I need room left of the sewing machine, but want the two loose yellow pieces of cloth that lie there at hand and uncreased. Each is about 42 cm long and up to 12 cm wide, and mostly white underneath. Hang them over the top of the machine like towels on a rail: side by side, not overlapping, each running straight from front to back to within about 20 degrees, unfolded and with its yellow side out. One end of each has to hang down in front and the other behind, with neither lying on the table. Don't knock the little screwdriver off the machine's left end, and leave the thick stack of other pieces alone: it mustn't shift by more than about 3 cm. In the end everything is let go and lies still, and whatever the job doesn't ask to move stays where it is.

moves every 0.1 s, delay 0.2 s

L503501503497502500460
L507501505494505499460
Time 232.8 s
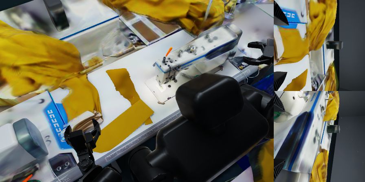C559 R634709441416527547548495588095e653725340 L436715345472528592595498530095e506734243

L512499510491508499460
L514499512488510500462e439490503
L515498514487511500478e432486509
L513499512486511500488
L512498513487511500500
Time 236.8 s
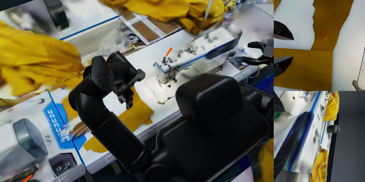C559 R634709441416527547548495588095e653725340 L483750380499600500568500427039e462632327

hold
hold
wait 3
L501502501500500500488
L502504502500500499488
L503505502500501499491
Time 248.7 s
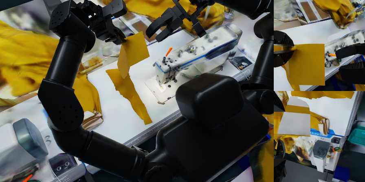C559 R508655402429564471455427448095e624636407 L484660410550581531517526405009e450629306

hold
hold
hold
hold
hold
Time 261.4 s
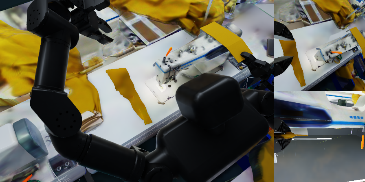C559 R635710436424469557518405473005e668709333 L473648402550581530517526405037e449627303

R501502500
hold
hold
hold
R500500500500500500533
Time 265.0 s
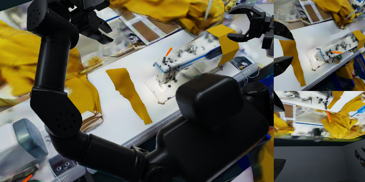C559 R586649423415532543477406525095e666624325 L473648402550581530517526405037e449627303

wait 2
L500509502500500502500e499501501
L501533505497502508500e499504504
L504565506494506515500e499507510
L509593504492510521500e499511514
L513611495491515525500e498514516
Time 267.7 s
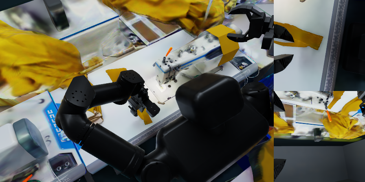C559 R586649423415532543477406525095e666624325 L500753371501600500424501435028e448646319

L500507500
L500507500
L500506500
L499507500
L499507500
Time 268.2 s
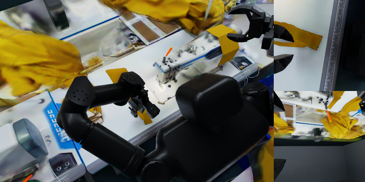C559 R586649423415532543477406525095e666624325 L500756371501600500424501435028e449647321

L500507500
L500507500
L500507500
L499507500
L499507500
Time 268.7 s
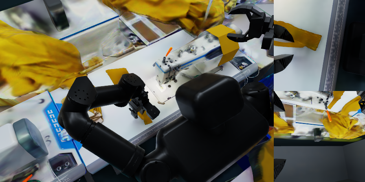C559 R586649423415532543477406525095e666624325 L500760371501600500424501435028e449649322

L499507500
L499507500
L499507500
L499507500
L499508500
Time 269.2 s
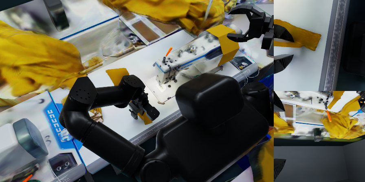C559 R586649423415532543477406525095e666624325 L500763371501600500424501435028e449650323

L500500500
L500500500
hold
hold
L500500500
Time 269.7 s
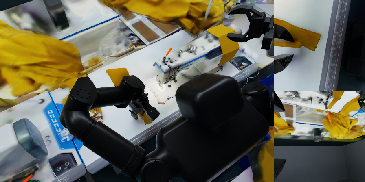C559 R586649423415532543477406525095e666624325 L500763372501600501424501435028e449651323

L500498500
L499498500500500500472
L499499500500500500472
L499500499500500500481
L500500499500500500492
L500500499500500500492
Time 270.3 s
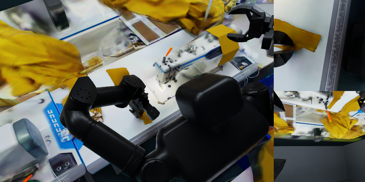C559 R586649423415532543477406525095e666624325 L500763372501600501424501435009e449650323

L500500499500500500492
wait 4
L500489500
L499478501
L499461504501499499492
L499449505
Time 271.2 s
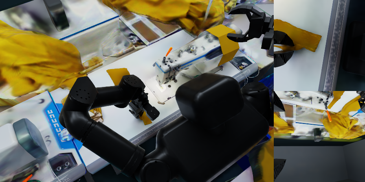C559 R586649423415532543477406525095e666624325 L500759371500600500424500435009e449648321

L498444507503498498492
L497444508504497498492
L495445508504496497492
L494445510504495495492
L492445512505492493492
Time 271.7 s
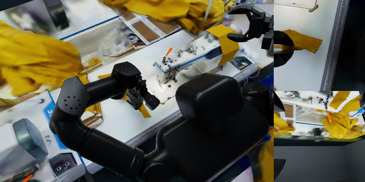C559 R586649423415532543477406525095e666624325 L498733372505600502428505431009e446638309

L490445514506490493492
L489446514506489492492
L489446514506488490492
L487447515506488489492
L486449516505488489492
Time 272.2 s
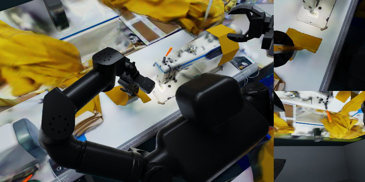C559 R586649423415532543477406525095e666624325 L494706377519598511444520420009e443634296

L486452516504487489492
L486453516504487488492
L486456515504488487492
L486459514503488487492
L486462513502488487492
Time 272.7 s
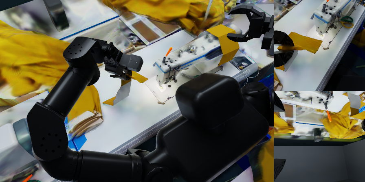C559 R586649423415532543477406525095e666624325 L488685383534591522466534412009e442634289

L487463513502488487492
L489469511502490489492
L491474509501492491492
L493481507501494493492
L494485506501495495492
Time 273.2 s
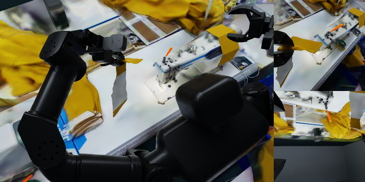C559 R586649423415532543477406525095e666624325 L482667389550580533495540409009e441635286

L497491503501497497492
L499495502
L500497501
L500497500
L500498500
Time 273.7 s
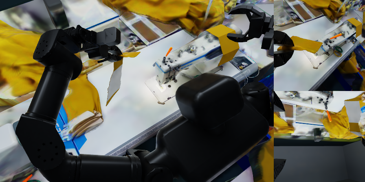C559 R586649423415532543477406525095e666624325 L481664391552578535501541409009e441635285

L500497501
L500498501
hold
R499499501500500501500e502502502
R498497505499500503500e506507505
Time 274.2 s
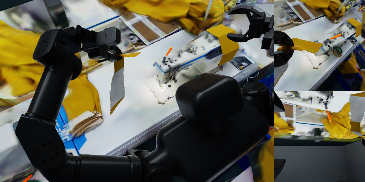C559 R586649423415532543477406525095e667626325 L481663391552578536501541409009e441635285

R495495510499501507500e511514510
R491494515499502510500e516521514
R486492516498501512500e518528520
R481491517496501514500e519533526
R476491517495500515500e518537532
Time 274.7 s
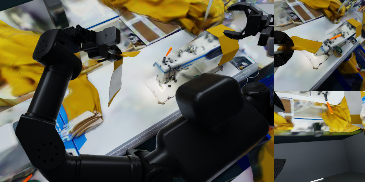C559 R582647430413521544491404527095e672634332 L481663391552578536501541409009e441635285

R468491514494498515500e515539539
R460491511492497514500e510540545
R452492505491495512500e503538551
R444492496491493509500e496534555
R438493487491491506500e488528558
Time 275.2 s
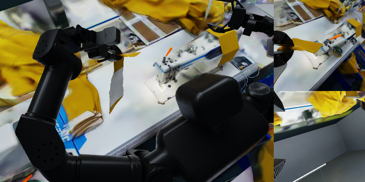C559 R564643438409504541515410540095e677651353 L481663391552578536501541409009e441635285

R433494476492489502500e480520559
R432497467493489498500e474512558
R434500457496488495500e468504555
R439504450498488492500e464495550
R445509447500490489500e461487544
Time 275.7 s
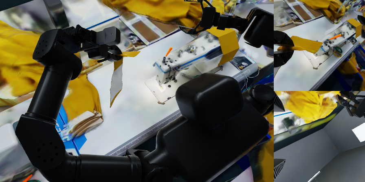C559 R530642426403508524507417555095e666660382 L481663391552578536501541409009e441635285

R454513446502491487500e460481538
R463516448504491486500e461477530
R472518454506493486500e463475523
R480520461507496487500e466475516
R486518468507497489500e471476511
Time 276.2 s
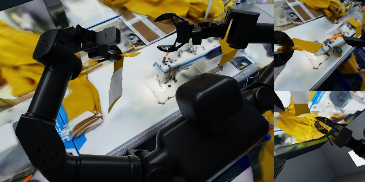C559 R508650401405530511479417551095e647653401 L481663391552578536501541409009e441635285

R491515476506497491500e477480506
R495511484505498493500e483485503
R498508491503500495500e490491502
R500503496e496496501
hold
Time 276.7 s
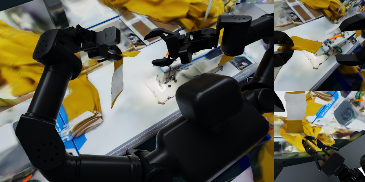C559 R503657390411544512465417543095e636644405 L481663391552578536501541409009e441635285

hold
hold
hold
hold
hold
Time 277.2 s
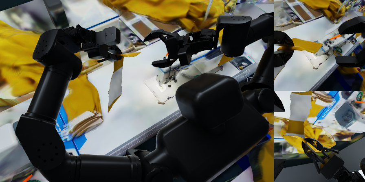C559 R503657389411544512464417542095e635643406 L481663391552578536501541409009e441635285

hold
hold
hold
hold
hold
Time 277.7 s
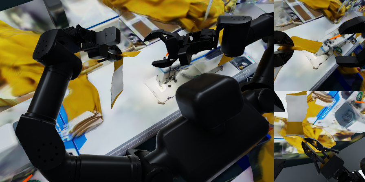C559 R503657389411544512465417542095e635643406 L481663391552578536501541409009e441635285

hold
hold
hold
hold
hold
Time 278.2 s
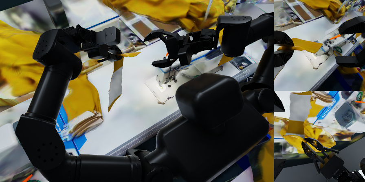C559 R503657389411544512465417542095e635643406 L481663391552578536501541409009e441635285

hold
hold
hold
hold
hold
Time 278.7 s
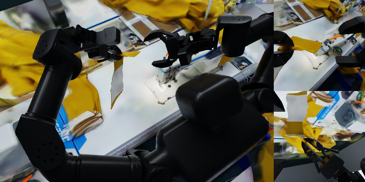C559 R503657389411544512465417542095e635643406 L481663391552578536501541409009e441635285

hold
hold
hold
hold
hold
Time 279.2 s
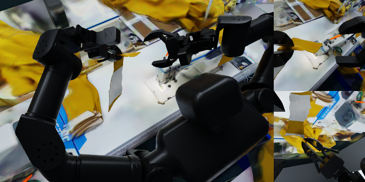C559 R503657389411544512465417542095e635643406 L481663391552578536501541409009e441635285

hold
hold
hold
hold
hold
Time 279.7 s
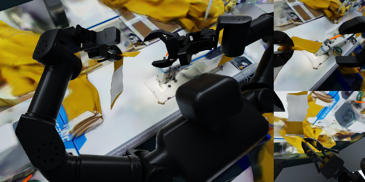C559 R503657389411544512465417542095e635643406 L481663391552578536501541409009e441635285

hold
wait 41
R492504503500499500462
R486508506500499501462
R485511505499500500467
R491507502500500499482
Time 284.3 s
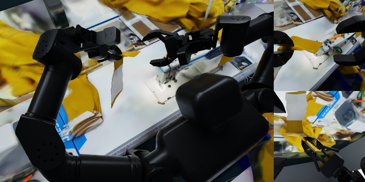C559 R501658391410543512465416542075e634643406 L481663391552578536501541409009e441635285

R492505501500500500495
R492505502
R492506503
R493504503
R494504501
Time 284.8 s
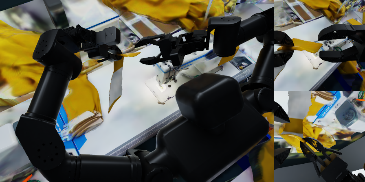C559 R497660392410543512465416542057e630644408 L481663391552578536501541409009e441635285

R495503500
R495503500
R494503501
R495504501
R497503500500499500460
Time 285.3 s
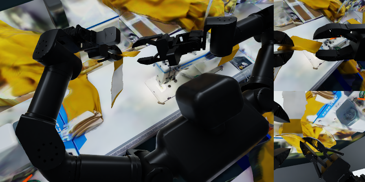C559 R494662393411543512465416542057e628644409 L481663391552578536501541409009e441635285

R498501499500499500460
R499501499500500499460
R499502499500500499470
R499501499500499500482
R499500500500500500492
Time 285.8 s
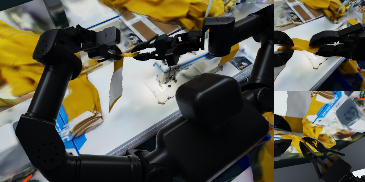C559 R494662393411543512465416542009e627644409 L481663391552578536501541409009e441635285

R500501501499501500492
R500500500500500500492
hold
hold
hold
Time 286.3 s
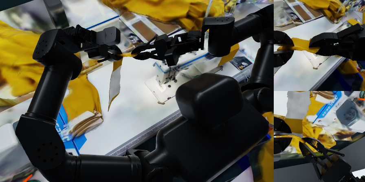C559 R494662393411543511465416542009e627644409 L481663391552578536501541409009e441635285

hold
L500500500500500500516
L500500500500500500516
L500500500500501500513
L500500500500500500505
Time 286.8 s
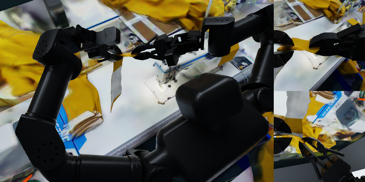C559 R494662393411543511465416542009e627644409 L481663391552578536501541409018e441635285

hold
hold
hold
hold
L496496496500501500515
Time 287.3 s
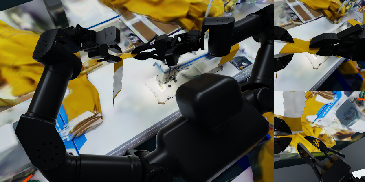C559 R494662393411543511465416542009e627644409 L481663391552578536501541409023e441635285

L491491493500500500515
L482482490500499500511
L478477487501500500505
L476475487
L475476486
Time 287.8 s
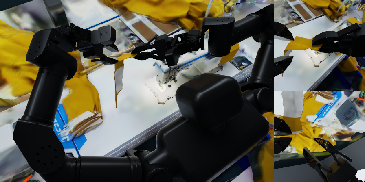C559 R494662393411543511465416542009e627644409 L475658386552578535500541409037e441635283

L485485493
L495494499
hold
hold
R501497504499500501492e503502500
